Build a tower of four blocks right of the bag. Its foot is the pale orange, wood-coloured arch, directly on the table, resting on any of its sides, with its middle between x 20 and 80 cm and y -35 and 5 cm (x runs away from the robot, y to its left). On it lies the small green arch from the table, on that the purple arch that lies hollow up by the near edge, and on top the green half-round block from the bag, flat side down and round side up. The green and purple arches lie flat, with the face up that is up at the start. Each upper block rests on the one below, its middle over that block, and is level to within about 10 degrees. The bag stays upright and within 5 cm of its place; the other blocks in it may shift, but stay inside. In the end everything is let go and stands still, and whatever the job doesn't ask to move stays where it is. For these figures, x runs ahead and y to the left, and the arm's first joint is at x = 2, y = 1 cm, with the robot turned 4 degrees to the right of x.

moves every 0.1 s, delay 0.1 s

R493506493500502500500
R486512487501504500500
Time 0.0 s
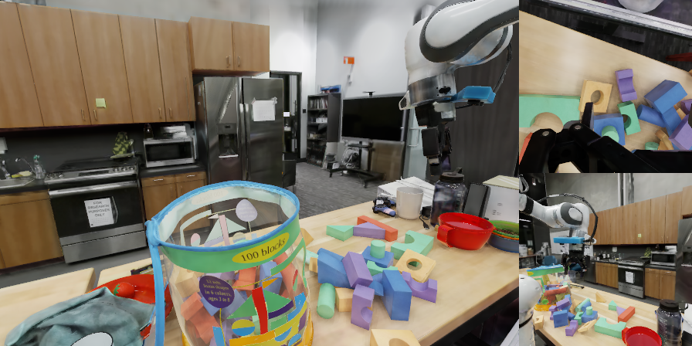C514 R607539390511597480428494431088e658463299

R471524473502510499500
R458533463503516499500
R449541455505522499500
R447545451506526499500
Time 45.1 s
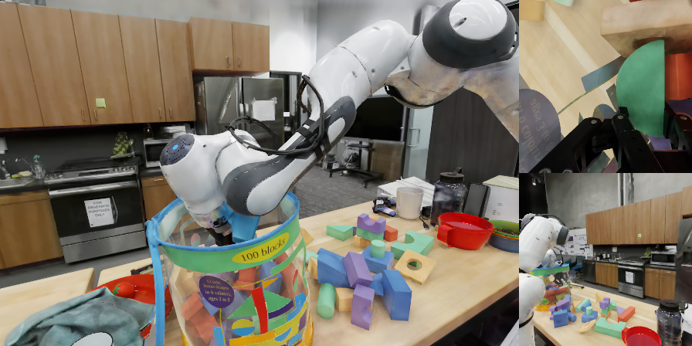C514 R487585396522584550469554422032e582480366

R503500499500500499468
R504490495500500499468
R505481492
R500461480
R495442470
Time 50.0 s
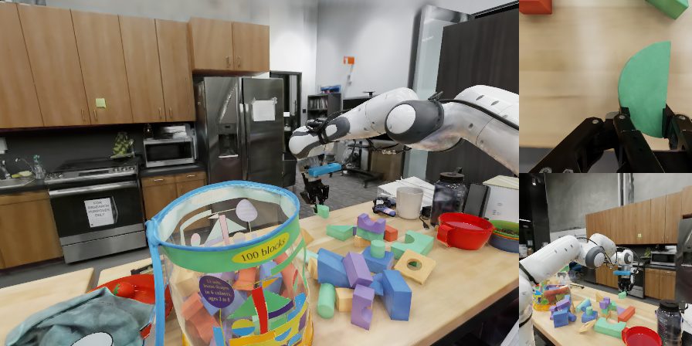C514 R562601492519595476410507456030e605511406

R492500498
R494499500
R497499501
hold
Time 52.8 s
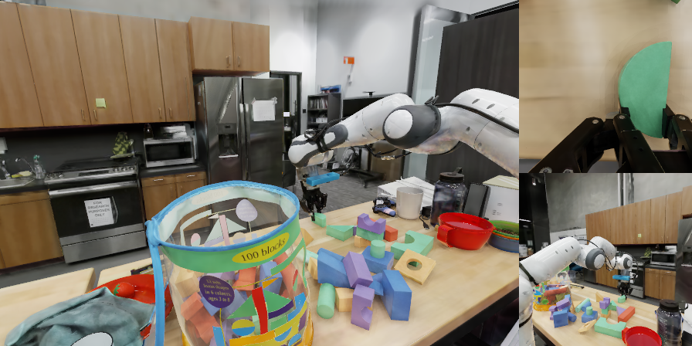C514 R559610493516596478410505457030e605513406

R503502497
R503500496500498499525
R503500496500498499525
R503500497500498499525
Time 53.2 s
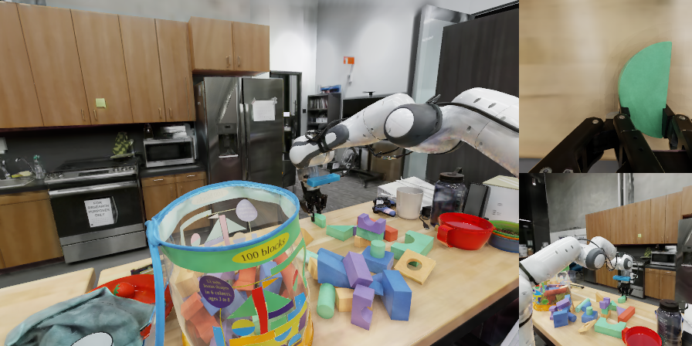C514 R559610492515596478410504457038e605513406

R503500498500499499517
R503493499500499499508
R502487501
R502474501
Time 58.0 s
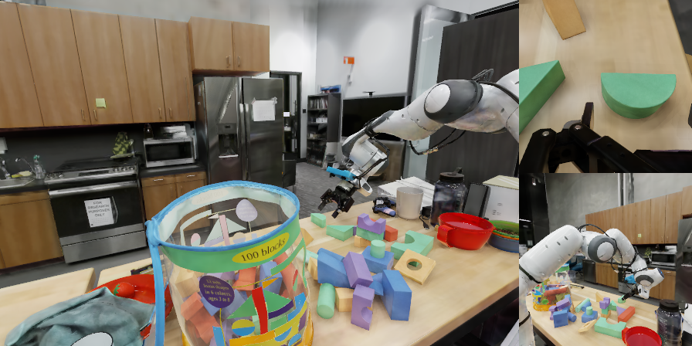C514 R566604490431566470461501592088e633500407

R496502500
R491506498
R486511496
R482516494
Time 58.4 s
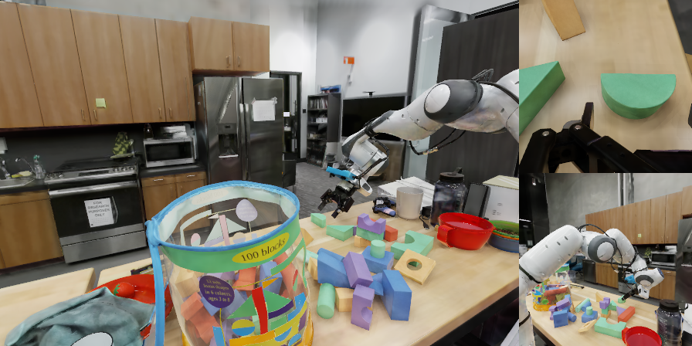C514 R565604489431566470461502592088e633501407

R479519494
R480519494
R481518495
R486513497
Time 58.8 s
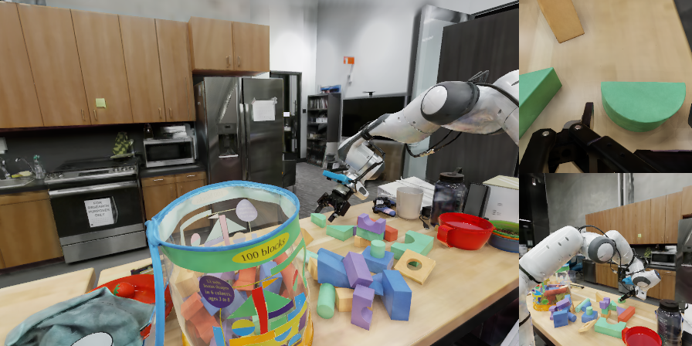C514 R561608487432567470461502592088e631501408

R490509499
R493506501
R494504501
R495504500
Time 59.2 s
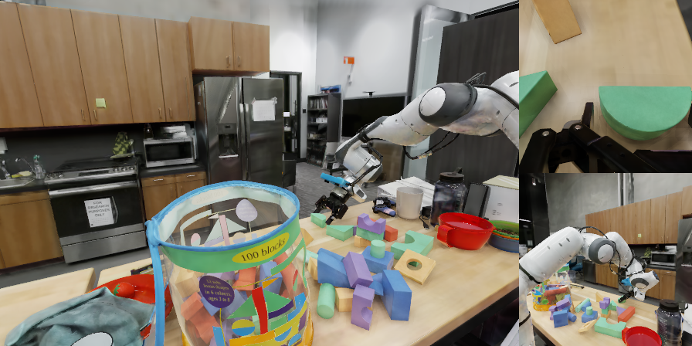C514 R559610487432567471462502593088e630502408

R497503499
R499501499501500500460
R500500499500500501460
R500499499500499501460
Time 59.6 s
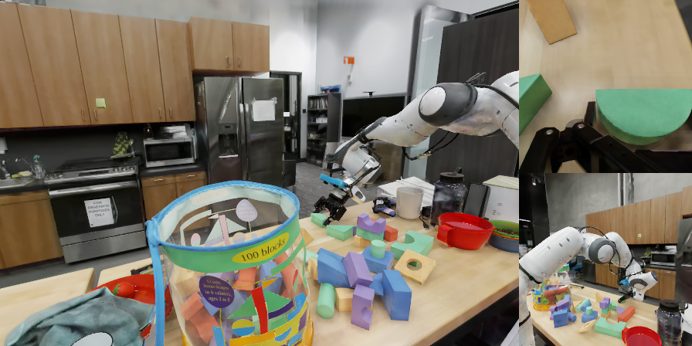C514 R558611487431567472463501593075e630502408

R501499499500499501460
R501499499501499500460
R501499499500499500460
R501488499500499500460
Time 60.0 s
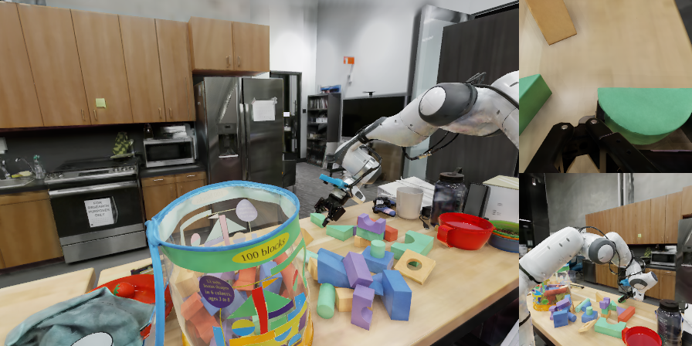C514 R558611487431567472463501593069e630502408

R501476499
R503452496503500497490
R505432492506500493490
R515424477513499483490
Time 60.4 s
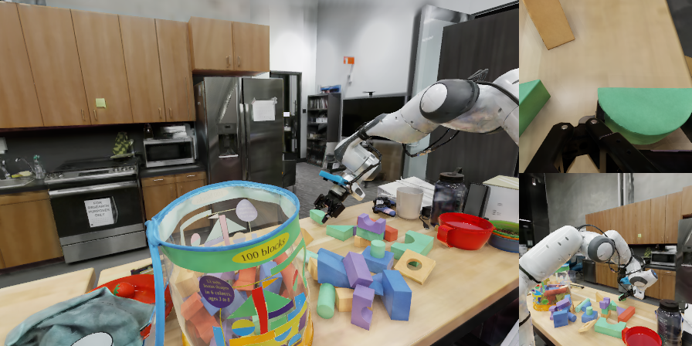C514 R558603489432568474462497593069e629495404

R524424463519500474490
R534439448524500465490
R541452437527500461490
R546462433527499458490
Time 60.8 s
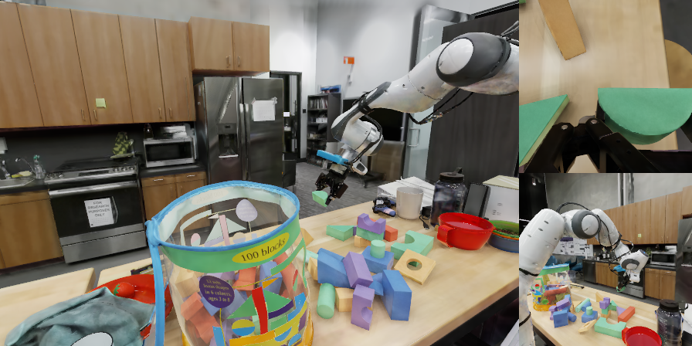C514 R562584481452587490459488590069e626474386

R548467433528499458490
R548468436527499458490
R546467440527498460490
R544464442526498460490
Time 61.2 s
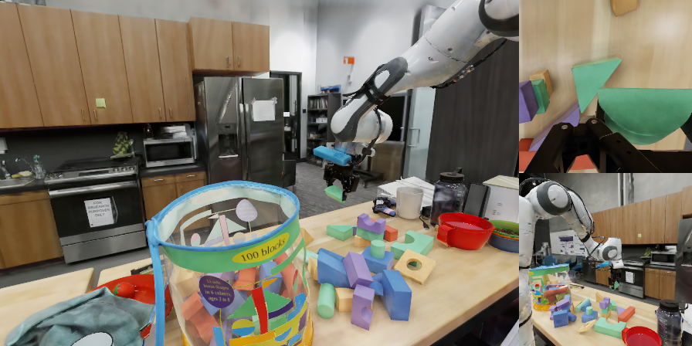C514 R573575463495599513448486584069e623458361

R544462444526498461490
R544463444523499462490
R545463444521500463490
R538483456518500469490
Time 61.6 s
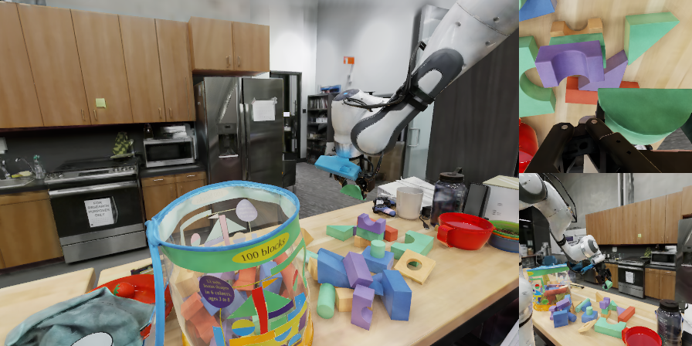C514 R584568446532589534440492579069e625453342

R531503468516500475490
R520518484511501485490
R512526496507501491490
R505517506504502496490
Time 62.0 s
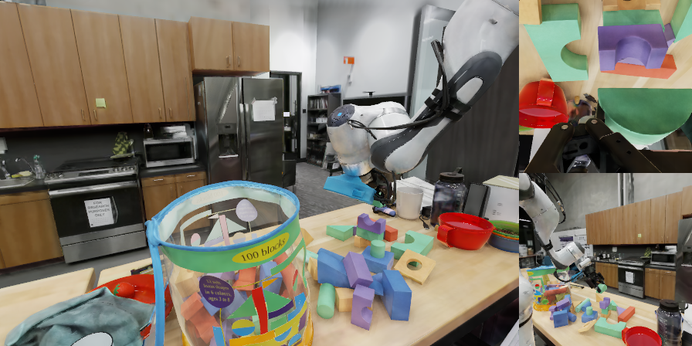C514 R591571435548576543438495578069e625452335

R501508510503501498490
R498500512503501499490
R497496513503501499490
R496494513504501499490
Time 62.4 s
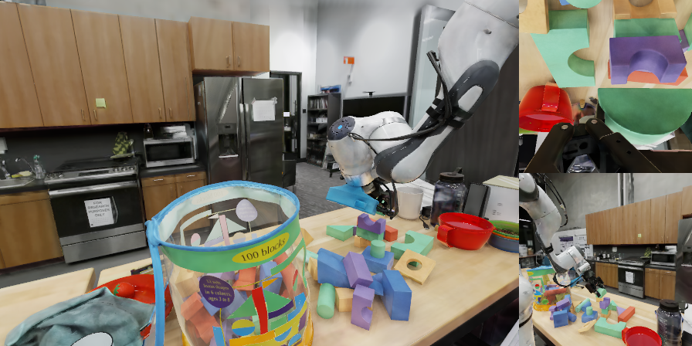C514 R592575434549576542438497578069e624452337

R496494513504501499490
R497495511
R498497508
R498499505
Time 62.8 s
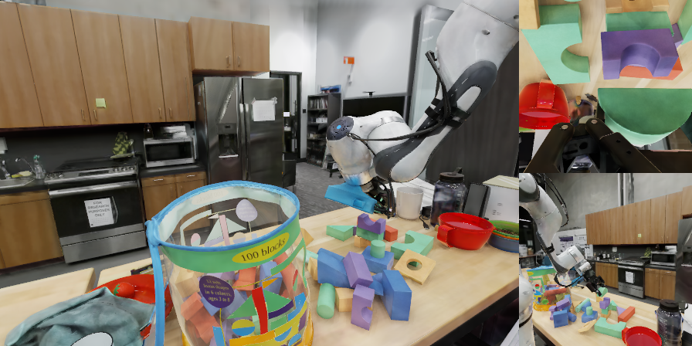C514 R592573437550574545438494579069e623453338

R499500502
hold
hold
hold
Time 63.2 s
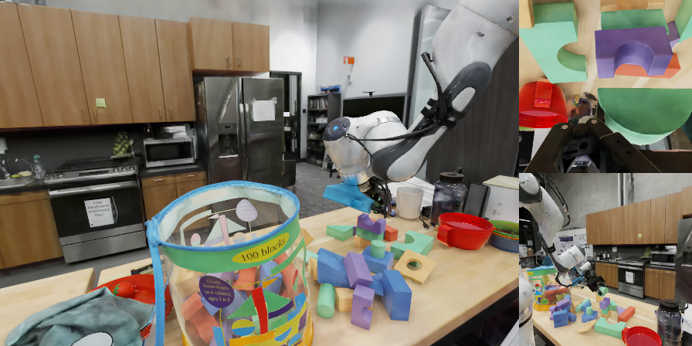C514 R591574438550574544439494579069e623453340

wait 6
R503506500499498499490
R505513501498496498490
R505520501497495498490
R504527500497496499490
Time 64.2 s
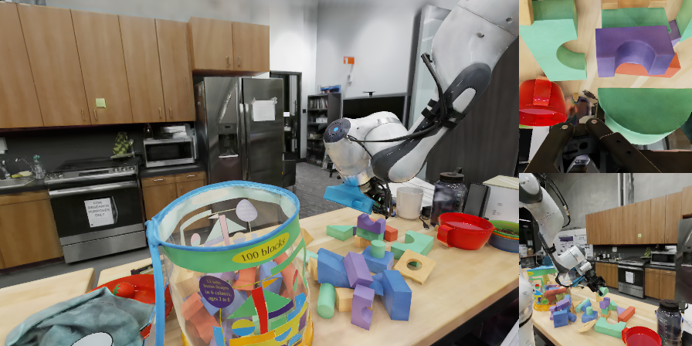C514 R592575438551573545437496577068e622453341

R501526500497497500490
R498523499498498502490
R496517499498498502490
R496512500499499503490
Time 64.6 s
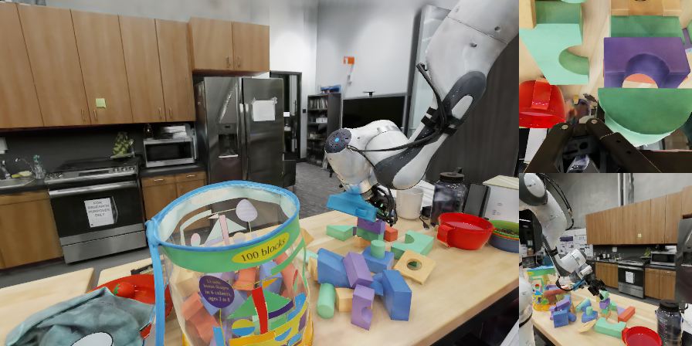C514 R594580438552572545436499576068e621453344

R496509500499499503490
R495507500499499503490
R496507500499499503490
R496508500499499503490
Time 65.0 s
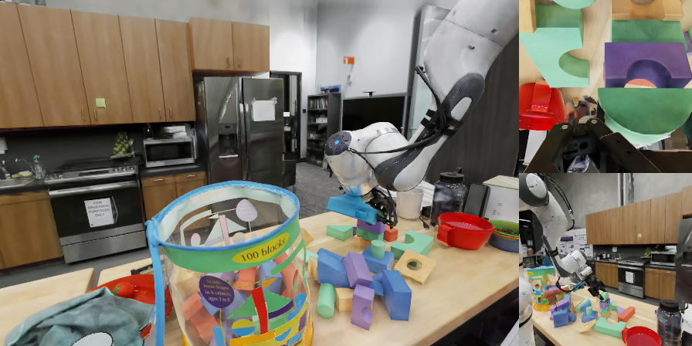C514 R593581438552573545435499576068e621454345

R497507500
R499506500
R499504500499500501520
R499503500500500501520
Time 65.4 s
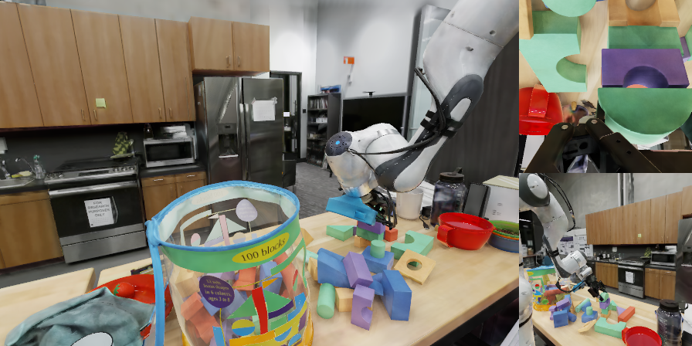C514 R593582438551574545435498576068e621454346

R499502500500500501520
R500502500500500501513
R500497500
R500493499
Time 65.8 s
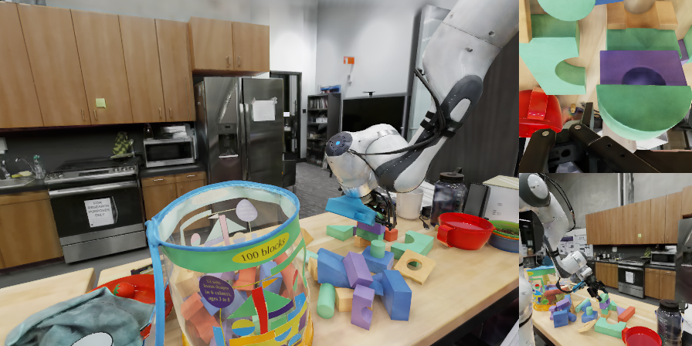C514 R592582438550574545435498576088e621454346

R500489499
R499485498
R499482497
R499480496
R497469493
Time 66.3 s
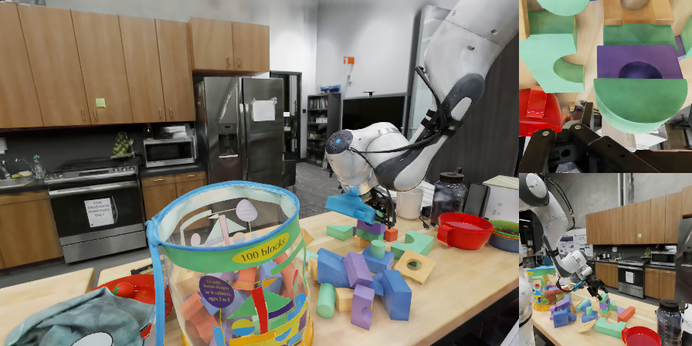C514 R592580439549574546435496576088e622453344

R494459490
R490445485
R488435481
R488436479499499497500
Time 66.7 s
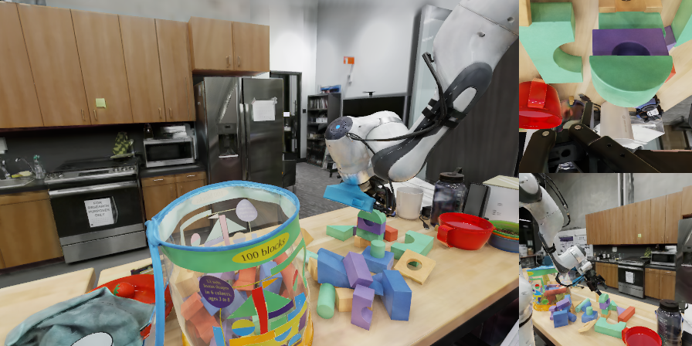C514 R589570438548575545435495576088e624453336

R490442479499499497500
R495461482498499497500
R499477486498500497500
R501489489497501497500
